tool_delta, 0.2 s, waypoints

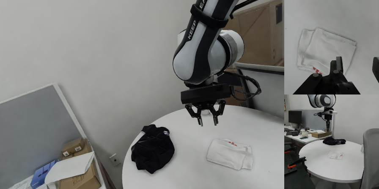R 148 346 470, 1 100 0, -94 1 35, 40. Camera 596, -11 32 94, 95 32 0

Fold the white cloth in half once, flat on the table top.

R461510542499499510499
